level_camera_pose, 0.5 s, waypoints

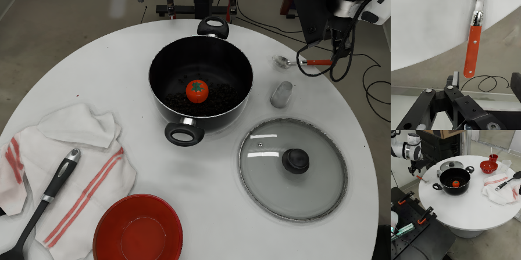R 371 506 516, 26 95 15, -8 -14 99, 66. Camera 560, 0 89 46, 100 0 0
R593626379526595515492486599066

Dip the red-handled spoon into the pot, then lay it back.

R594627377527595515493486599066
